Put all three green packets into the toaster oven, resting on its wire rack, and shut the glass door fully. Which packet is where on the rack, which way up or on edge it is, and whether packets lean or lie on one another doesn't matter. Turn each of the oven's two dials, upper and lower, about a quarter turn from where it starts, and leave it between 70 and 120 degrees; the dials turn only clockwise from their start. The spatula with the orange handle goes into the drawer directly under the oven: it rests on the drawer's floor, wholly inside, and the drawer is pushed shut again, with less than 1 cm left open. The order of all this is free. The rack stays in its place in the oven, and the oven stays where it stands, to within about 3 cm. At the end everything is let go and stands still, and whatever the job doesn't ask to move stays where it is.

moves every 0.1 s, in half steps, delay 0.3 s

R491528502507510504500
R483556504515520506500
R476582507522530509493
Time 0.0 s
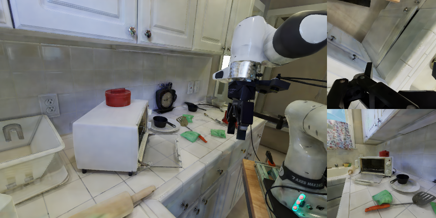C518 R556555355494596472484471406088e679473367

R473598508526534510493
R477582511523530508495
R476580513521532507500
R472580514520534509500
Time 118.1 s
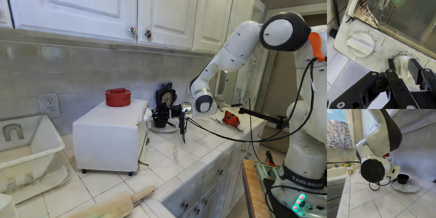C518 R486574454401515501487411456029e595473390

R506492508507506506490
R507498512506506501500
R507500512475510502500
R507500512442514503500
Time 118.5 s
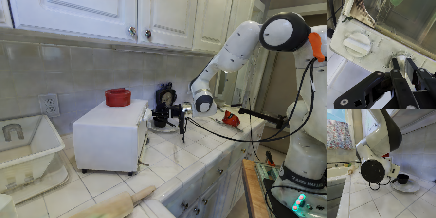C518 R486573454401513500488411456017e595473390

R507500512415518502500
R507500512401520503500
R507502512397520502500
R507504512393520501500
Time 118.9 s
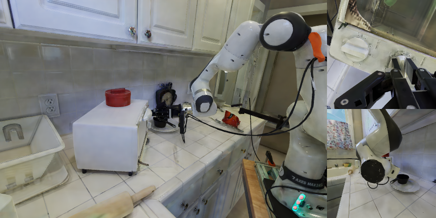C518 R486572453401513500488405471017e596473390

R507506512393520501500
R508506510391520501500
R508508510391520499500
R508508508391520499500
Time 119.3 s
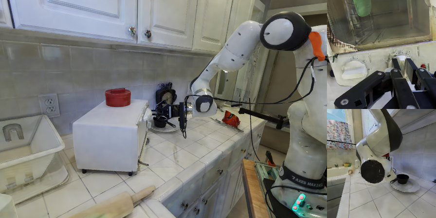C518 R486572454401511500489404524017e596473391

R509510506391518499500
R509508504391518499500
R508508502424514498500
R508506500455510498500
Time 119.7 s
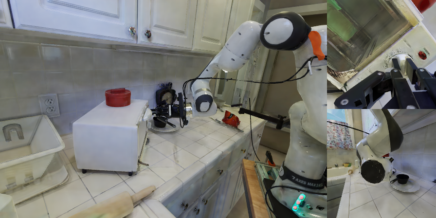C518 R486572455401511501494437577017e597473392

R509504498480506499500
R509502498492504498500
R509500498
R509500498
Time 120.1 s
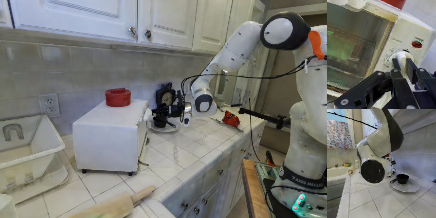C518 R486572455401512502498464593017e597473393

R509500498
R507498496
R507498496
R507498496
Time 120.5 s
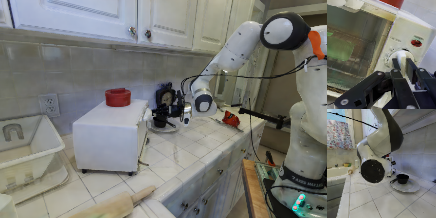C518 R486573455401512502498466594017e597473393

R507498496
R507496496
R507496496
R507496496
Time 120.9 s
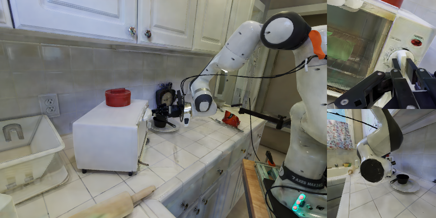C518 R486573456401513503498466594017e598473393

R507496496
R505496497
R505496497
R502496499
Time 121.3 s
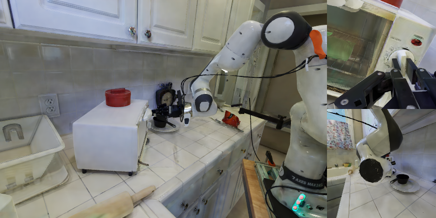C518 R486573455401513503499466594017e598473393

hold
hold
hold
hold
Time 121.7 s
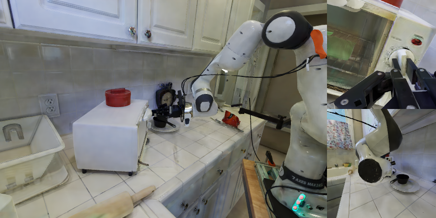C518 R487573455401513504499466594017e599472393

R498496500500498502515
R498496500500498502515
R529498499496502501510
R559498502494504499500
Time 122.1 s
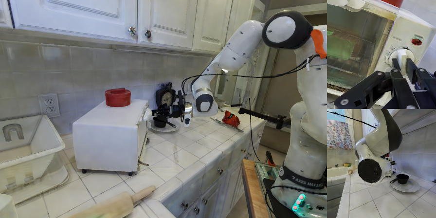C518 R487573455401513504499466594018e599472393

R557514503482514496500
R546528505471522491500
R527542507462530489500
R509552506456534485500
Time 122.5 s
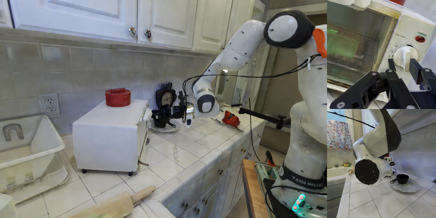C518 R491574453401514504499468595029e600471392

R499556504455534483500
R493560502455534483500
R477556511460530486500
R460554519467526490500
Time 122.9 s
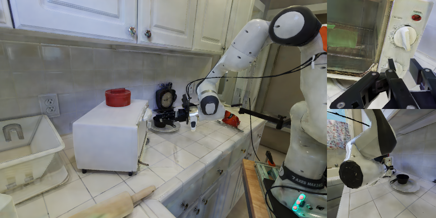C518 R495580453403521513509482598029e602470391

R446546528477518492500
R438544535485514494500
R449538533491510496500
R464532530495508497500
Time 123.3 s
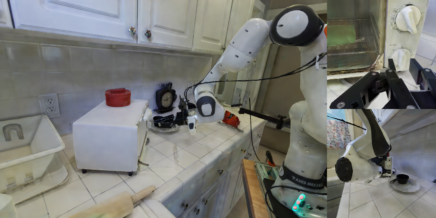C518 R494586451406530520520499598029e600471390

R476526525495508497487
R482518523495508497487
R485514521495506497490
R482514516497504497500
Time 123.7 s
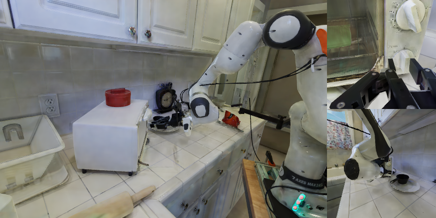C518 R489589452407531520522501598028e596473390

R482514514468514505500
R483514510439524512500
R492512508417530519500
R499506506409534521500
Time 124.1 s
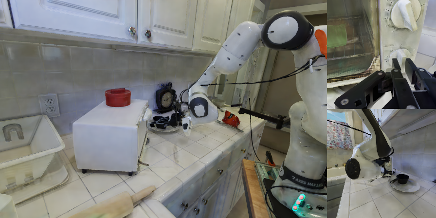C518 R489590454408532522524504597016e595474391

R503502505404534524500
R503500505402536524500
R502498507402536524500
R504498509402536524500
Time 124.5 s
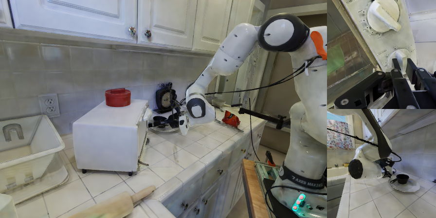C518 R487592454408533522535543583016e593475392

R504500509402536524500
R504500509402536524500
R505500512402536524500
R505502512402536524500
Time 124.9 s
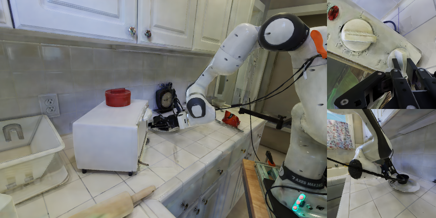C518 R487591454408533522539584538017e594475393

R505502512430524516500
R505504512461514509500
R505504512483506502515
R505504512494502501515
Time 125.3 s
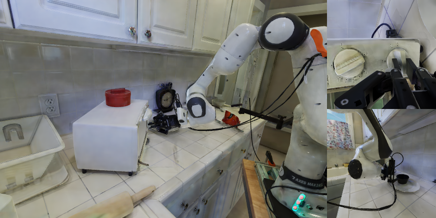C518 R487591454408532523530595488017e595475395

R532494505498500500513
R558480497
R565474493
R582434476501498502520
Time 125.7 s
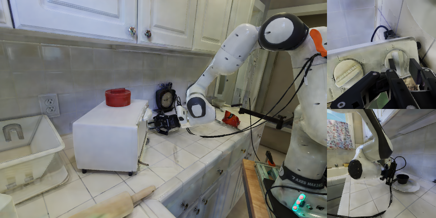C518 R487592454408533523528594480030e596475395

R588392466501498502520
R591356456501498502540
R577376463501498502532
R577368461503498503523
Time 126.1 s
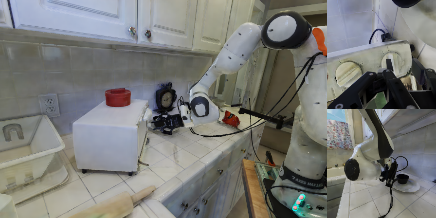C518 R493590455409534523529593479039e600472394

R569390461501498502527
R565402462501498502519
R552430465501498502510
R538458470
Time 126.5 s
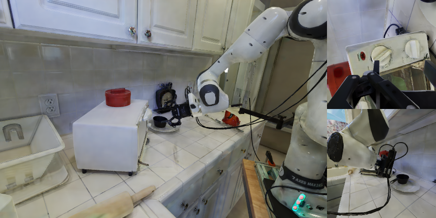C518 R500573452409534523529593479073e614465387

R527482472
R520496476
R517500479
R515498481
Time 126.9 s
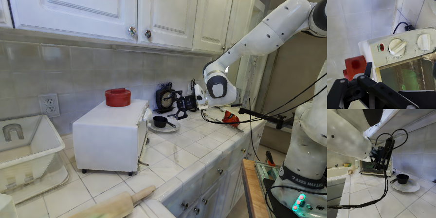C518 R505563450409532524527594479088e625462381

R514494485
R511490488
R508492494
R504494499
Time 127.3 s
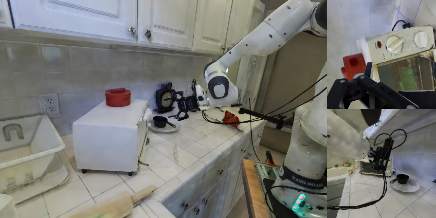C518 R506564448409533523529594480088e626461380

hold
R499502504
R497504503
R497504503
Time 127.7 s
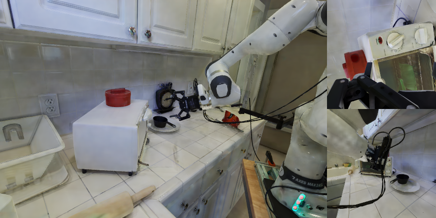C518 R508562447408532523528594480088e628461379

R497504503
R497504503
R497504503
R497504503
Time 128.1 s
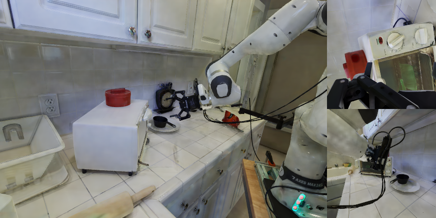C518 R508562447408532523528594480088e628461379

R496504501
R496504501
R496502501
R495502503
R497500503
R497498503
R497498503
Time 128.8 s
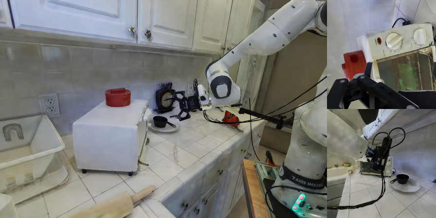C518 R508563447408533523528594480088e628461380

done
